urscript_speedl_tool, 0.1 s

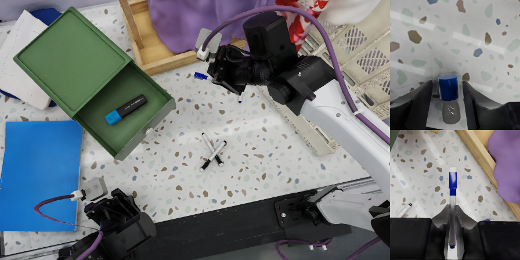R 43 585 235, -70 66 28, 32 -6 94, 8. L -204 728 -64, -24 75 61, 87 -11 48, 44. Camera 758, 0 98 18, 100 0 0

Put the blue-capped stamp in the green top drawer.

speedl(in_tool([0.143, -0.037, -0.070, 0.24, 0.04, -0.35]), a=5) # right
rq_move(255) # right
speedl(in_tool([-0.005, -0.002, -0.001, 0.05, -0.02, 0.03]), a=5) # left
rq_move(126) # left
